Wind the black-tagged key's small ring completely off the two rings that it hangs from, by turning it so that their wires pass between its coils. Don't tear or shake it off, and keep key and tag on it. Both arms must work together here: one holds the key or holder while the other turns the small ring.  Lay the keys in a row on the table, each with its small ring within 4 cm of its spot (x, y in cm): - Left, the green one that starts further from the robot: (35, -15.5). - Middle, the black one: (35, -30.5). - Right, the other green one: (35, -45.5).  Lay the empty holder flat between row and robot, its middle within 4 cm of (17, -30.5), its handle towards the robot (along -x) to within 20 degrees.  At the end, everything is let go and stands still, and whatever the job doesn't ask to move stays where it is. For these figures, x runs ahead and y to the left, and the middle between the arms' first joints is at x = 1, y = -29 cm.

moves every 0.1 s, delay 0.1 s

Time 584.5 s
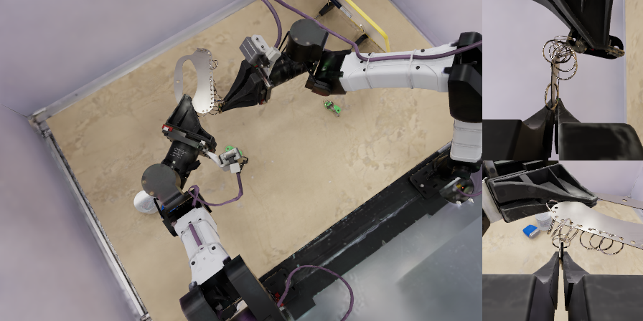C576 R491649320412501453453501588004 L477642322538495592506600503002

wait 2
L499499499
L500499498
L501498498
L502497497
L502497496
L503496495
L503496495
L503496495
L503497495
L503498496
L503499496
L502502497
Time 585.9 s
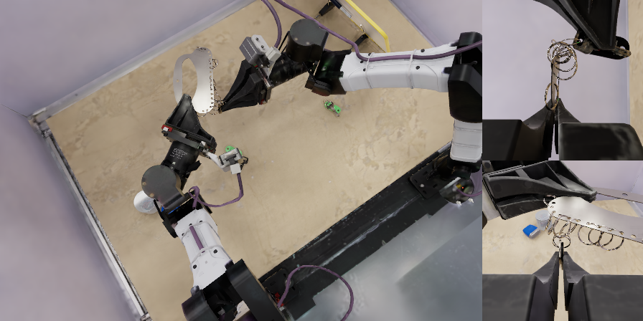C576 R491649319412501453453501588004 L477640321538494592505600504002

L501504499
L500504500
L499504501
L500503501
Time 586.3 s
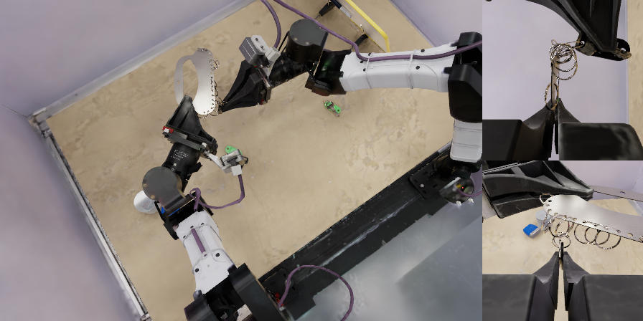C576 R491649319412501453453502588004 L477640320538495592506600503002

L500502500
L500502500
hold
hold
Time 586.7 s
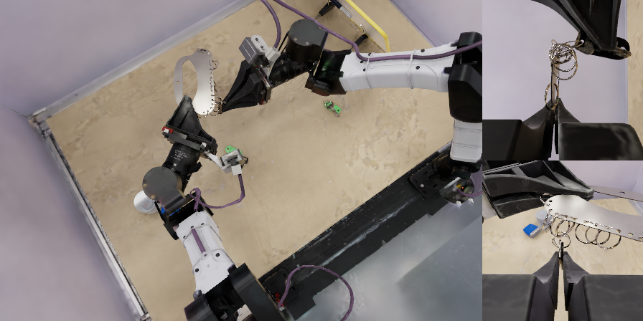C576 R491649319412502453453502588004 L477641320538495593506600503002

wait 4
R499499500500501500496 L499502500
R499499500500503500496 L497504499
R499499501500504500496 L495505499
R500499502500505500496 L494506499
R500499501500506500496 L493506499
R501499499500506500496 L492507499
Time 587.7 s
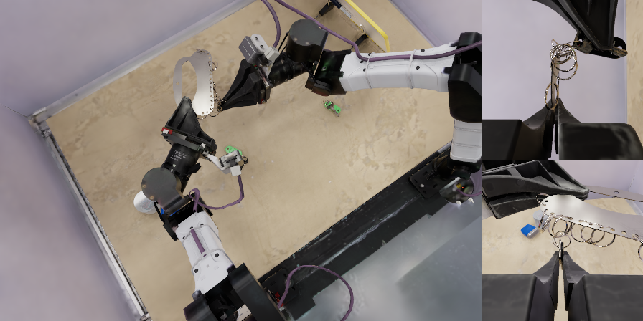C576 R491649320411502455455502589004 L477641320538495593506600503002

R502498499500506500496 L491506499
R502495499500506501496 L490504498
R502493500501506501496 L490502498
R502492500501506502496 L492501499
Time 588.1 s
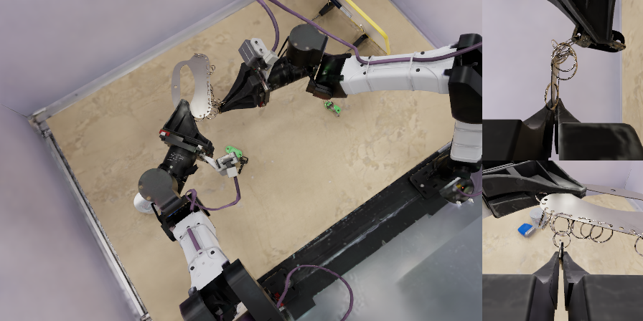C576 R490651320409503460460503591004 L475644320538496593507600501002

R502493499501506501496 L495499500
R502495499501506501496 L496498500
R502494499501506501496 L496497500
R502494499501506502496 L496497500
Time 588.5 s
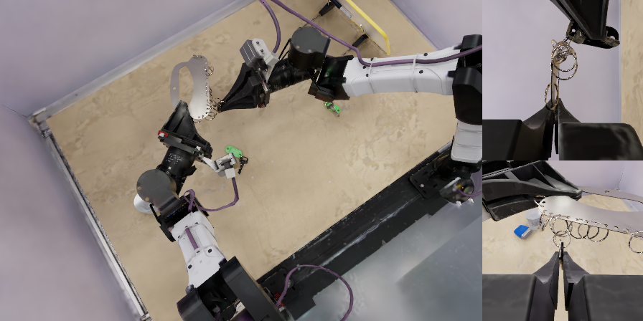C576 R490651321407503463463503593004 L474644319538496592507600501002

R502493499501504502496 L496497500
R502494499501503502496 L496497500
R502494499 L496497500
R503494499 L497497500
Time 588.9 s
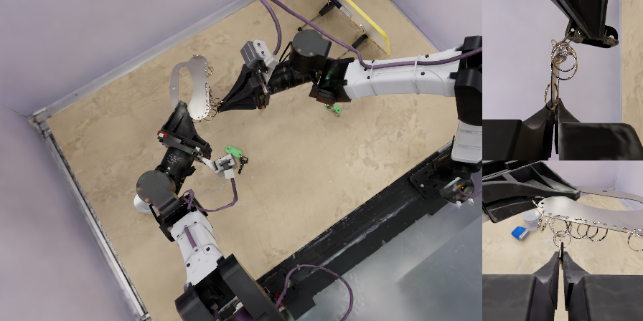C576 R490650320406503467467502594004 L474644319539496592507600502002

R503495499 L497497500
R502496500 L497498501
L497499501
L496500501
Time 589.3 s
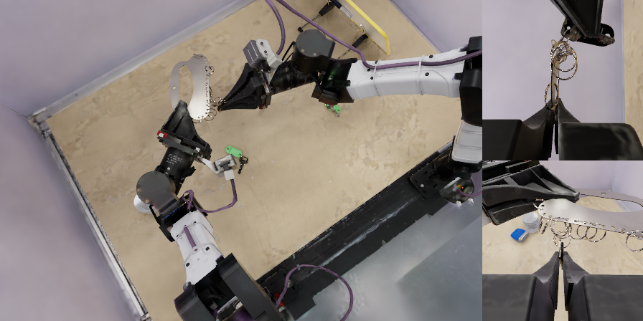C576 R491649320405502468468501595004 L474644319539495592506600503002

L497500501
L497500501
L497500501
L497500501
L497500501
L497500501
L497499501
L499499501
R500501500500501500496 L501499502
L502499502
L504499503
R500500500500502500496 L506498503
L507497503
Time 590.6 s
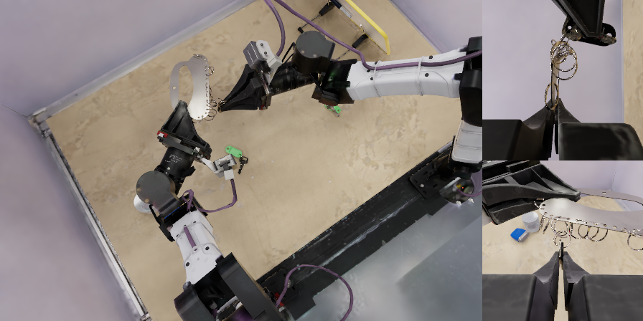C576 R491649320405502469469502595004 L474644319539495592506600503002

R500498500500503500496 L508497503
R500497499 L509496503
R500497498 L509496502
R499497498500501501496 L509496501
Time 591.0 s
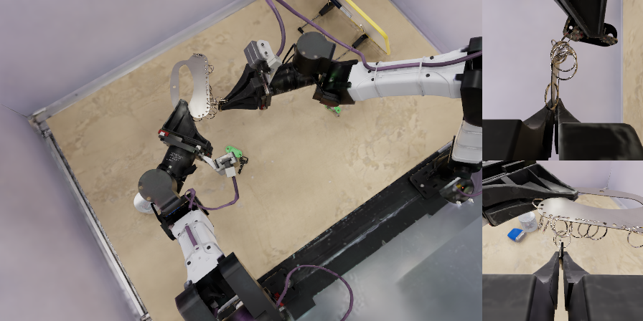C576 R491650321404502471471502596004 L474644320538495592507600502002

R499498497500501500496 L509496500
R500498497 L510496500
R500498497 L510496500
R500498497 L510496500
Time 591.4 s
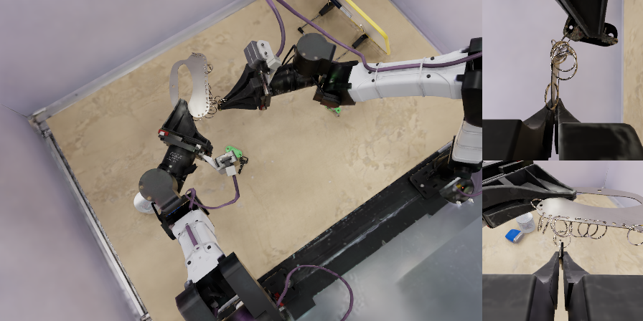C576 R491649321404502474474502596004 L474644320536495593507600502002

L511496499500503502499
R500503502 L511496499500503502499
R500505502 L509499499500503501499
R500504502 L508502499500503500499
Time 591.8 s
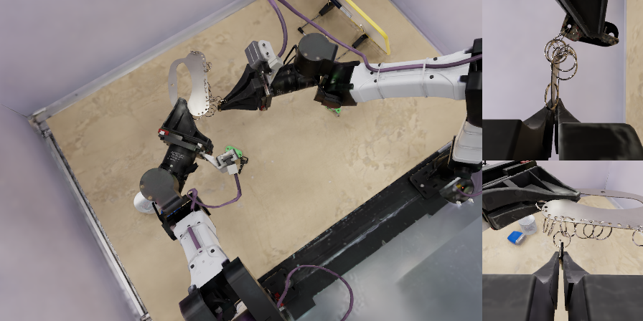C576 R491648320404501473473501596004 L474643320535495594506600503002

R500504502 L506504499499503500499
R500504501 L505504499
R500504501 L505504499
R500504501 L505504499
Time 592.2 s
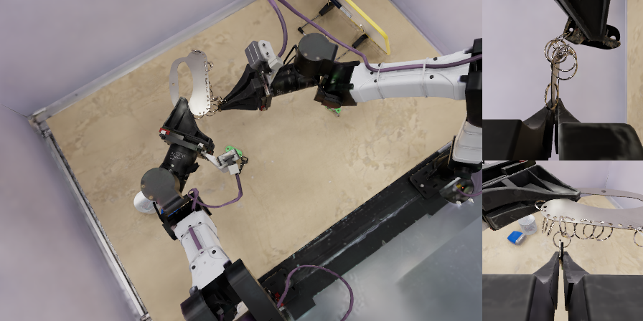C576 R491648320404501473473501596004 L475642320535495593506600503002

R500504501 L504504500
R500504501 L503503500
R499503501 L502502500
R499502501 L501502500
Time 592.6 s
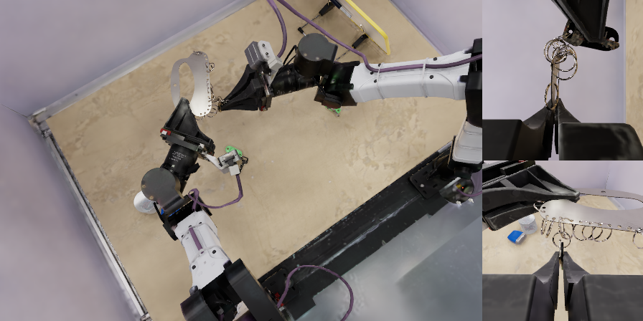C576 R491648320404502473473502596004 L475643320536495593506600503002

R499502501
R499502501
R499501501
hold
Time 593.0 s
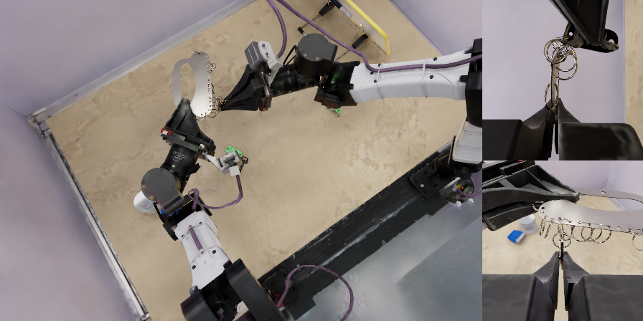C576 R491649320404502473473502596004 L476643320537495593506600503002

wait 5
L501501501
L502500501
L503500501
L504499501
L504498500
L504498500
L503497500
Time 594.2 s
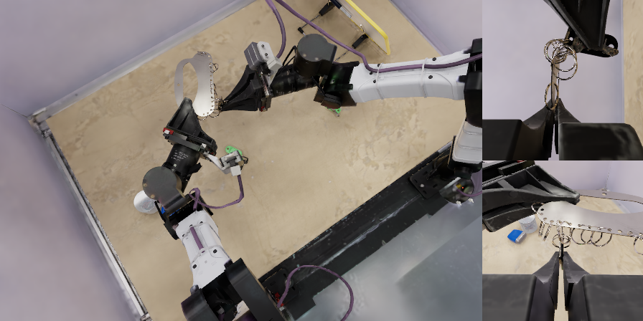C576 R491649320404502473473502596004 L477643321538496592506600502002

R500498500 L503496500
R500497500 L503496499
R500497500 L502495499
R500497500 L502495499
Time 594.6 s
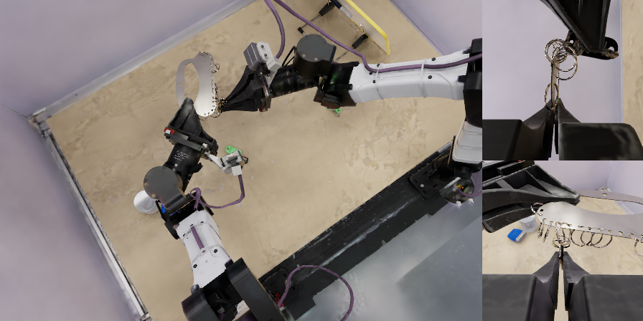C576 R491650320404503473473502596004 L477644321538496592506600502002

R500497500 L502495499
R500497501 L501496499
R500497501 L500496499
R500497500 L499498500
